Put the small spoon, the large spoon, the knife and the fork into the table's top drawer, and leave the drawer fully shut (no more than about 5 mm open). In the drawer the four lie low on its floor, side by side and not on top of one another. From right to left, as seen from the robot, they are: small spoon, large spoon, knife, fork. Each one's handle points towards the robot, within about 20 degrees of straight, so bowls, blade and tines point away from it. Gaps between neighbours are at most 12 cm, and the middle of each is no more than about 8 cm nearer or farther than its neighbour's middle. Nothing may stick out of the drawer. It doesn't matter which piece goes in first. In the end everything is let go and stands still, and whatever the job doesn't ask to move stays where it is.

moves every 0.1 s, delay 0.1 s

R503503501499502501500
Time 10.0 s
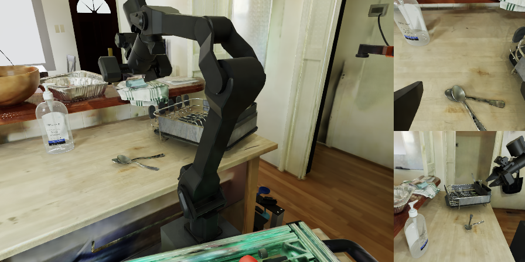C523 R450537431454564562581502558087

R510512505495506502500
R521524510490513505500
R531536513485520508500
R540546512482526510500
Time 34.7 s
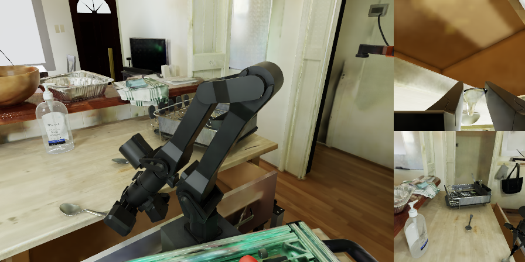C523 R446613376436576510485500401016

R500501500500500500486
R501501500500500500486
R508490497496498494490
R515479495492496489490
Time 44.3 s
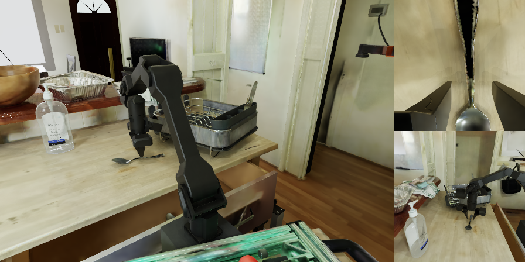C523 R446606449500600500539500408035

hold
hold
hold
hold
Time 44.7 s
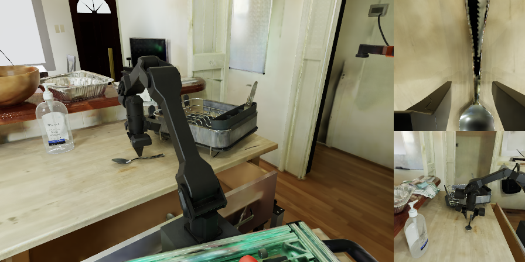C523 R446607449500600500540500408035

hold
R500505498500498500500
R499510495500497500500
R500514493500497499500
R500510495
R500507498
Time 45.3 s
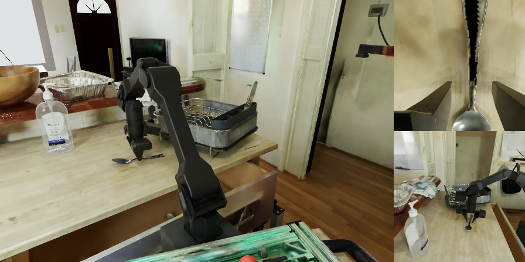C523 R446611447500600500543500410035

R500505501
R501503501500499500465
R501502500500499500465
R501501500500500500480
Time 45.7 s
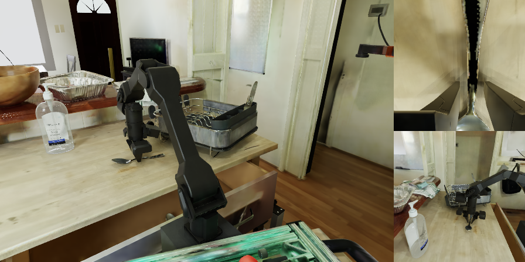C523 R446612447500600500544500410007

R500500500500500500495
R501501500500500500495
R500500500500500500495
R500486499
R501472499
R505470491505502503495
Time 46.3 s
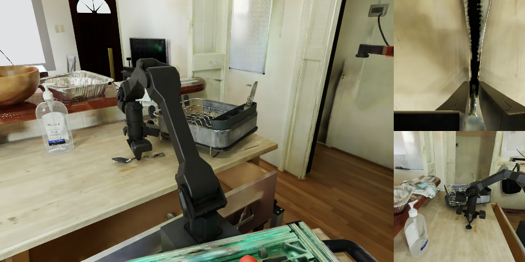C523 R446607447500600500543500410006

R511477483510505506495
R514481479512506508495
R513480479511506508495
R508488487505521508495
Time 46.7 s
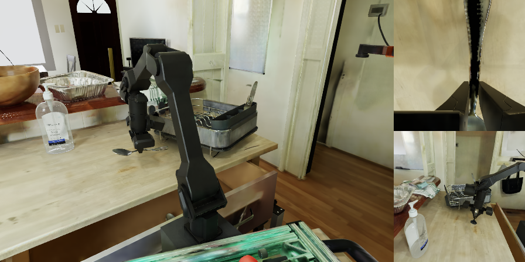C523 R451598440491599514537517408006

R502496496498537508495
R500500500495545508495
R500499500495544508495
R500501500495543508495
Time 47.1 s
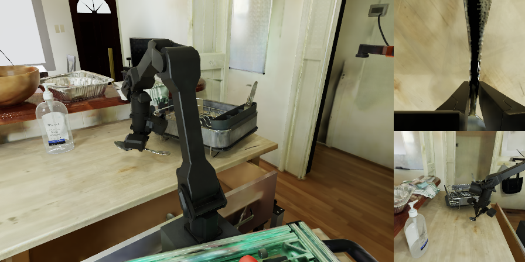C523 R451597439490598516473513405006

R500500500495544508495
R500500500497527505495
R500500500499509502495
hold
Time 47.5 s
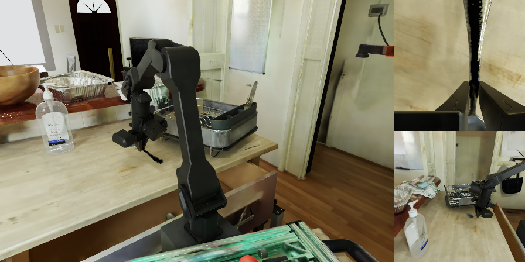C523 R451597439490598516445508417006

hold
hold
hold
R505503494499503499495
R516513480494511498495
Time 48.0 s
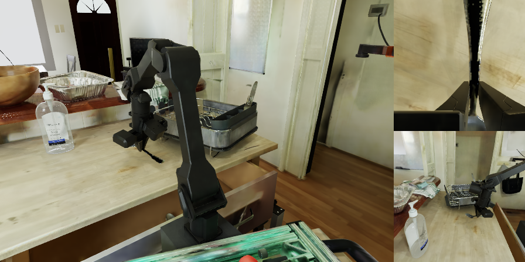C523 R452597438491598516444508418006

R530522464490520497495
R537526454488525496495
R534523454489523496495
R523515469493516497495
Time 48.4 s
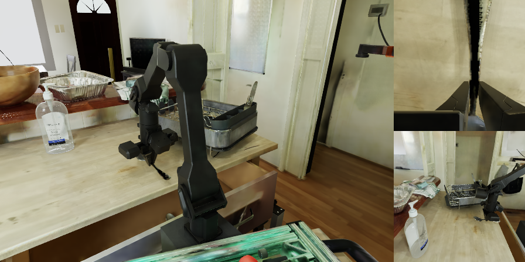C523 R465606422499600503422501438006

R510506487497507499495
R501501498
hold
hold
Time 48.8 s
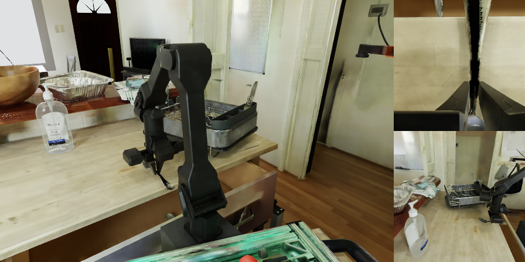C523 R467607419500600501418500443006

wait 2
R500506500
R500512500
R500510500
R500505500
R500503500
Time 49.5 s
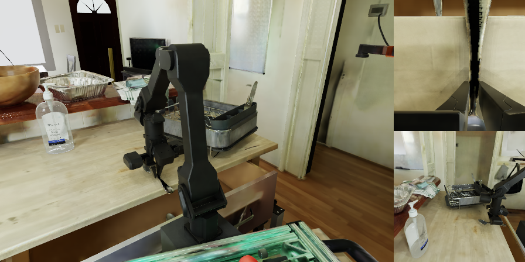C523 R467611419500600501418500443006

R500502500500500500527
R501501500500500500527
R501500500500500500522
hold
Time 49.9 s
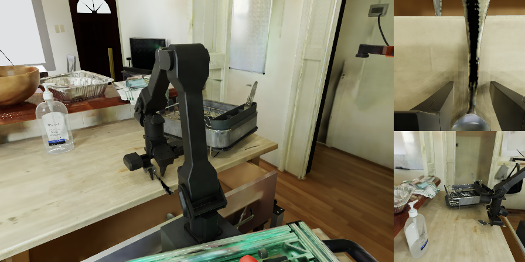C523 R467611419500600501418500443033

hold
hold
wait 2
R500488500
R500477500
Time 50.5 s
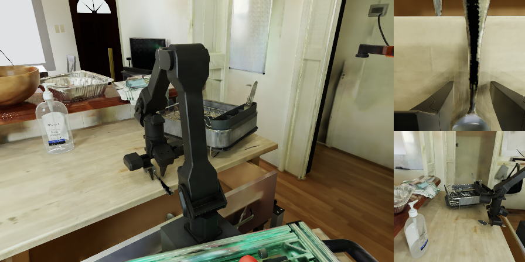C523 R467610419500600501418500443032

R506474492504500502500
R512479483508499505500
R515482479511499507500
R515481479511499507500
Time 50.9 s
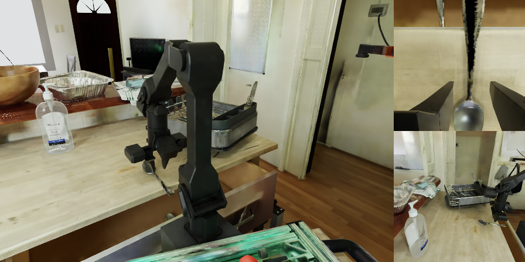C523 R472599413493599512419501442032

R509489488507499504500
R503497495
hold
hold
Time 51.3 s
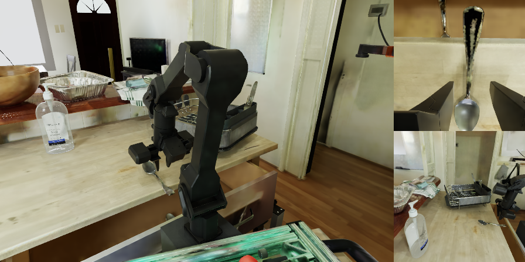C523 R473597410490598516419502441032

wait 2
R502501499500500501500
R504502496504501504500
R507506490508501507500
R509510486511501509500
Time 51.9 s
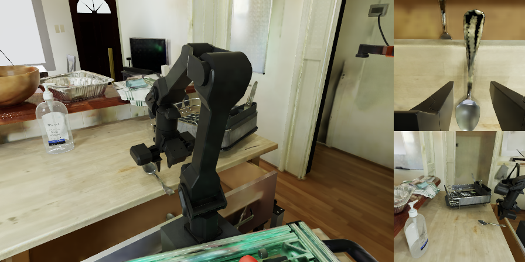C523 R475599408484596523418501442032

R509512486513500511500
R509515487514500510500
R507516489513500509500
R505514492511500507500
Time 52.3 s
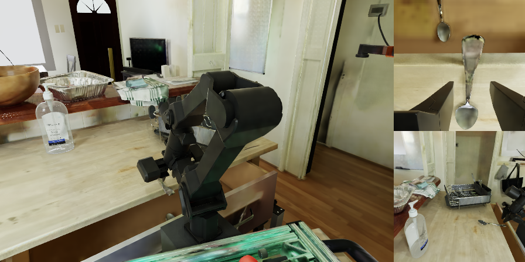C523 R478604404473588539418500443032

R502509496507500505500
R500504498503500502500
hold
hold
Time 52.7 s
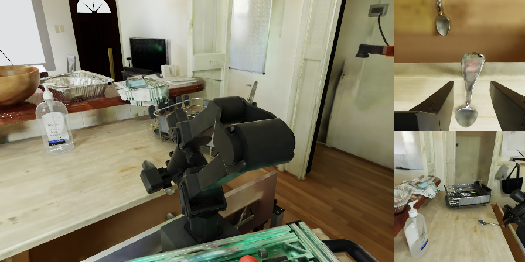C523 R478606403469584544418500442032

hold
hold
R501506499
R501512499
R501515498499501500500
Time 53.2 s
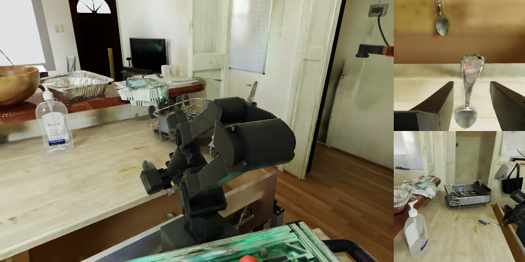C523 R479608402469584544418500443032

R500515498
R500511499
R500507500
R500507499
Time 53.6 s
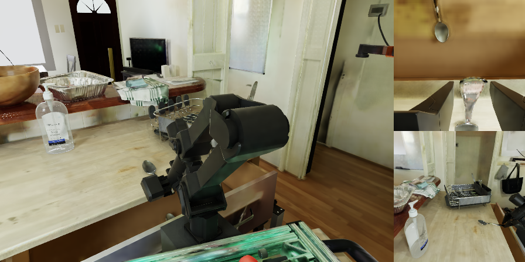C523 R479612402469585544418499443032

R500504500500500500469
R500502500500500499469
R500500500500500499481
R500500500500500500483
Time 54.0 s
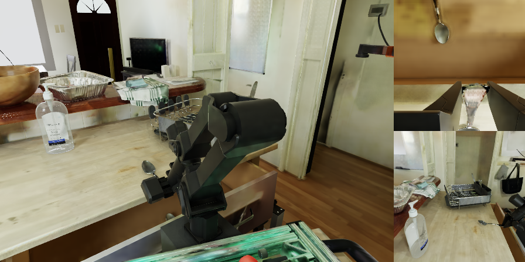C523 R479613402470585544418500443018

R500500500500500500483
R500500500500500500483
R507490499497494497490
R513480499494488494490
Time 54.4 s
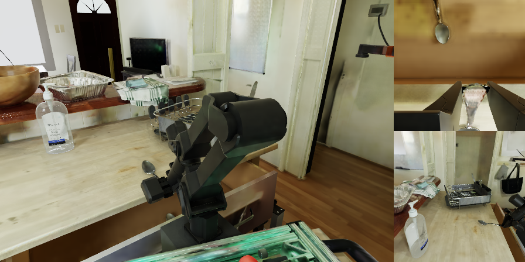C523 R480612403471585543418501443018

R516479498492484493490
R516483499492484493490
R516485499492484493490
R516486498492484493490
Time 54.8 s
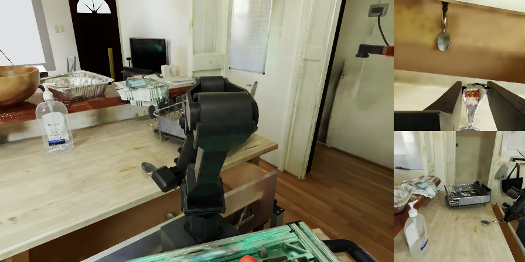C523 R487605401472593525433500425018

R517486499492484493490
R517487499492484493490
R517488499492484493490
R517488499492485492490
